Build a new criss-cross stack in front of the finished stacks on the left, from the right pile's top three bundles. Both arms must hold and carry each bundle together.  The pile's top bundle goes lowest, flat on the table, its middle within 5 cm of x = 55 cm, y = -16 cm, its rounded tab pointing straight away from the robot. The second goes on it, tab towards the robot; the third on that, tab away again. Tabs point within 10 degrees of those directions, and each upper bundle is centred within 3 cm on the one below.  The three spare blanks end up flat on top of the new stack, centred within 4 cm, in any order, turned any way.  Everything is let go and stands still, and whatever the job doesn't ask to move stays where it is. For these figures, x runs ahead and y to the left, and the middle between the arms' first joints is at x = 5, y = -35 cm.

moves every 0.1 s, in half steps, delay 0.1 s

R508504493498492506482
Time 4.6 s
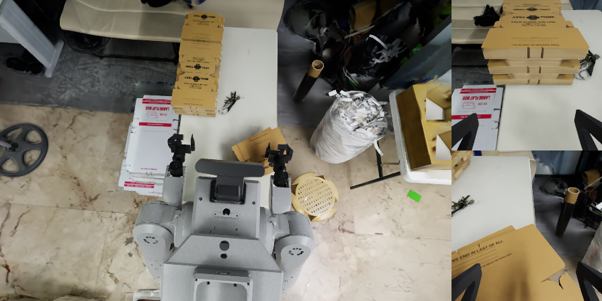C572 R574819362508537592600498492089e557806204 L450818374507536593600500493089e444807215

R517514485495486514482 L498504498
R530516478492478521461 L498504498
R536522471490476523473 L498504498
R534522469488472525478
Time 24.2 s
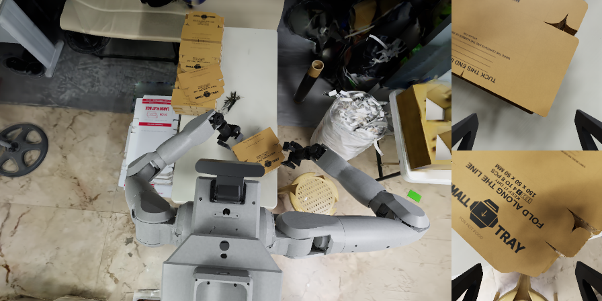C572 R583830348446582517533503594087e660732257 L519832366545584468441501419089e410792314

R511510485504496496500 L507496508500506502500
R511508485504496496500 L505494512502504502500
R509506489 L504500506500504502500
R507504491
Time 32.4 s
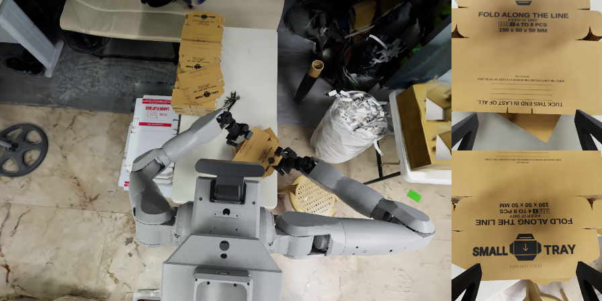C572 R571826340456581539562496578089e661729251 L531827368548582469445501417089e419791320

R474528454498540504500 L534520546502524502500
R472528454498540504500 L534518548502524502500
R471522456498538504500 L534514548502524502500e556466556
R467518458498534506500 L534510546502522500500e552462554
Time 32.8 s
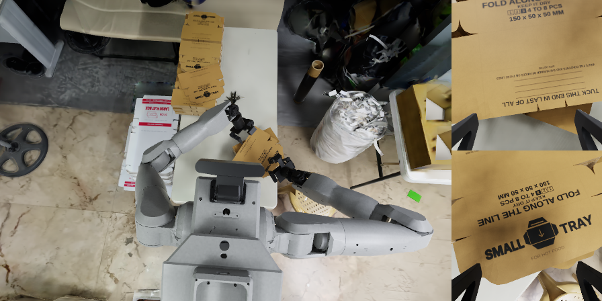C572 R569832332469581550582496557089e660731249 L536833376540583462431500428089e429787329

R474510472498520504500e493528490 L523496532502514500500
R480506475498518502500e493528490 L520492531502510500500
R484504475498522502500 L520498523502514500500
R481510465498524502500 L518506523500512500500e530472530
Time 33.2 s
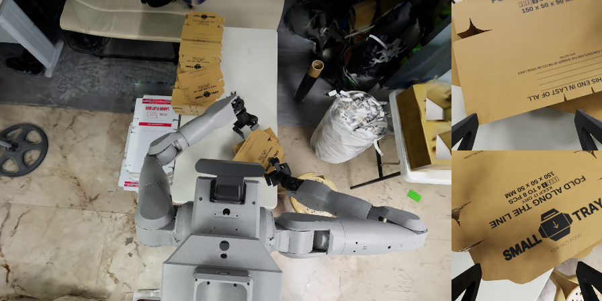C572 R567832330478579557591496542089e659736248 L539833383536584459424501435089e436782336

R475510466496516504500 L519500515500510500500e524470530
R483502483498512504500 L516492519502508500500
R489500491500512502500 L514490523502506500500
R489500489500512502500 L513494515502508500500
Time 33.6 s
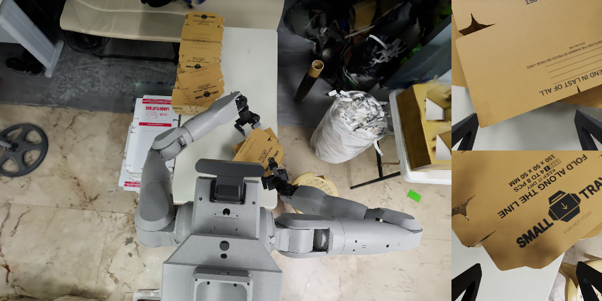C572 R564833324482580558595498532089e658739248 L541834386533584457420501439089e440778340

R489500489500512502500 L515498511500508500500
R485500489500510502500 L515498509500508500500e518476521
R489502493 L512498505e509478517
R492502497 L506492506
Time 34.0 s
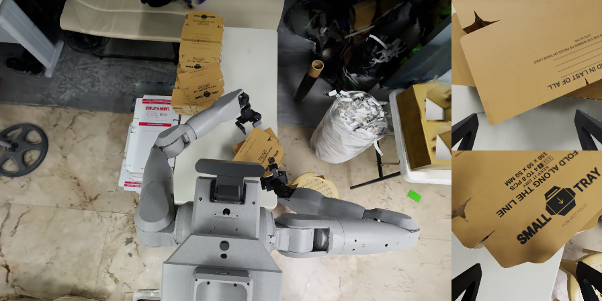C572 R563833323486579559597498526089e658741248 L542835387530584455417499444089e444775342

L504490506
L504498500
hold
hold
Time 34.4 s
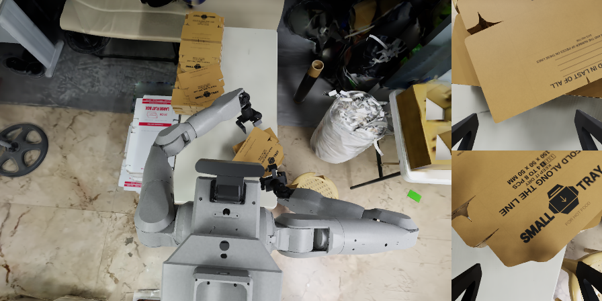C572 R562833323486579559597498526089e658742248 L543834388531584455418500443089e444774343

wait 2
R498508500 L510504501
R496516502498502502500 L516510505
R496532502 L514526503
R498546502 L508540497
R498552502500500500493 L502550494500502502495e512502499
